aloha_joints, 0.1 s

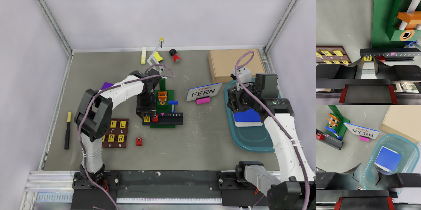R joints -1 59 57 -45 -18 -19, 272 -265 200, 64 31 -70, 44 -90 0, 39. L joints -34 114 86 -61 0 -34, 282 95 55, 1 -1 -100, 0 -100 1, 35. Camera -167 8 959, 49 4 -87, 1 -100 -4
[-0.589, 1.997, 1.509, -1.057, -0.001, -0.594, 0.38, -0.010, 1.023, 0.986, -0.784, -0.318, -0.334, 0.43]

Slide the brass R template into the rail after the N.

[-0.586, 1.960, 1.555, -1.148, -0.001, -0.588, 0.38, -0.010, 1.023, 0.986, -0.784, -0.318, -0.334, 0.44]
